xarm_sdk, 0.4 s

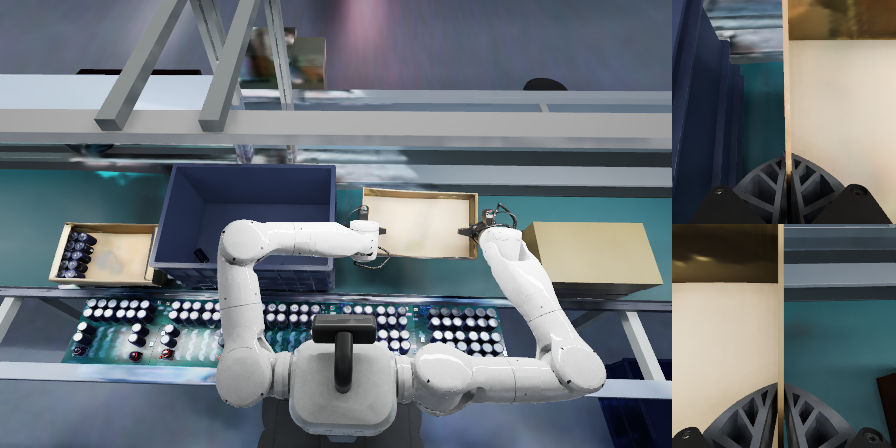R 505 -427 343, 72 -3 -69, -4 -100 1, 3. L 511 -55 341, 66 -2 -75, -5 -100 -1, 3. Camera -155 -3 1369, 55 3 -84, 3 -100 -2
right.set_servo_cartesian([504.5, -426.9, 343.5, 179.2, -46.2, -1.7])
right.set_gripper_position(27)
left.set_servo_cartesian([510.5, -55.5, 340.9, -179.3, -41.6, -3.1])
left.set_gripper_position(27)

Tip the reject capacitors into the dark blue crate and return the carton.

right.set_servo_cartesian([505.1, -431.1, 324.4, 179.1, -45.1, -1.6])
right.set_gripper_position(0)
left.set_servo_cartesian([507.7, -61.8, 319.6, -179.3, -39.8, -3.4])
left.set_gripper_position(3)
